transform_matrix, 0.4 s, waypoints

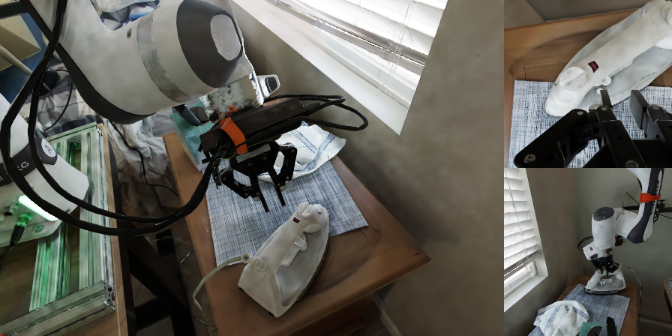R 379 -222 149, 7 -41 -91, -98 12 -13, 26. Camera 273 -488 551, 19 65 -74, 91 -40 -12
matrix: -0.168 -0.983 0.072 0.379 -0.905 0.124 -0.407 -0.222 0.391 -0.134 -0.910 0.149; gripper: 0.026

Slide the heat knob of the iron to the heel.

matrix: 0.295 -0.923 0.246 0.369 -0.747 -0.384 -0.544 -0.198 0.596 -0.023 -0.802 0.142
